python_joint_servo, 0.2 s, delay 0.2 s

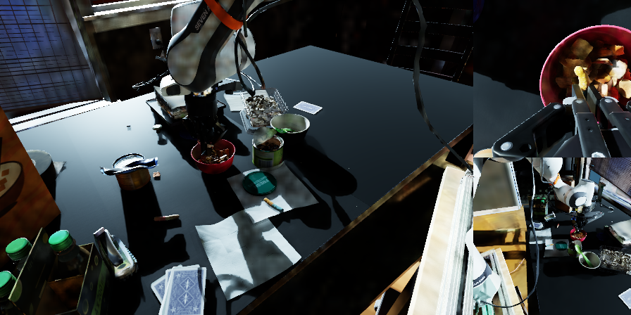R joints 15 38 -11 -104 11 141 -93, 647 60 56, 1 0 -100, -100 -4 -1, 10. Camera 207 500 484, 49 -63 -60, -81 -59 -4
arm.servo_j([0.268, 0.667, -0.191, -1.821, 0.186, 2.463, -1.622])
arm.gripper.move(0.010)

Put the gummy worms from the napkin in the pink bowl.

arm.servo_j([0.283, 0.638, -0.196, -1.831, 0.171, 2.438, -1.601])
arm.gripper.move(0.028)
